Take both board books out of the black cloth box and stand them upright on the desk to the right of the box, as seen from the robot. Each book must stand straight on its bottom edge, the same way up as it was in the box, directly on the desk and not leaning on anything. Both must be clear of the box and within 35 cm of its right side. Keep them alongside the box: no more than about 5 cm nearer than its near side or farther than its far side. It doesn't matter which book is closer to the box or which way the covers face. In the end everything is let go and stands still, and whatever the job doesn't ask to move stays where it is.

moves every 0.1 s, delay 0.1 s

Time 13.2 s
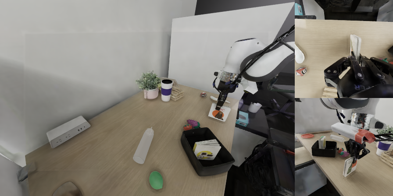C533 R597597363502600498437500422014e651455294

R499508502
R499508502
R499507502
R499505502
R499504502
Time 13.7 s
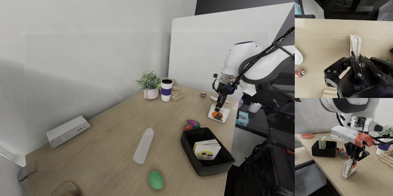C533 R597599363502600498437500422014e650456295

R499504501
R499504501
R500504501
R500504500
R501503499
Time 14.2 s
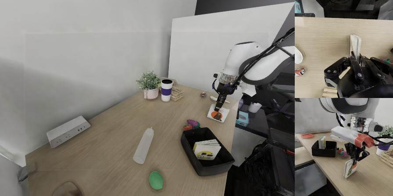C533 R597599364500600499438500422014e650456295

R501503499
R501503499500500500534
R501503499500500500534
R501503499500500500533
R500501500500500500524
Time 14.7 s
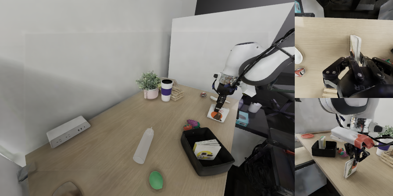C533 R597600364500600499438500422027e650456295

R500499500500500500515
R499498500500500501506
R499498500
R500498500
R500498500
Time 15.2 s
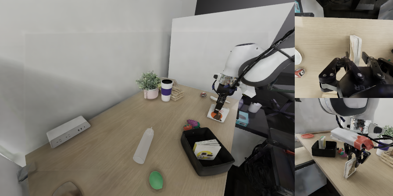C533 R597601364500600499438499422047e650456295

R500498500
R500498500
R500498500
R500498500
R500487500
R500477500
R498459496
R497445491499499499500
R489450480500495498500
R482461470500491498500
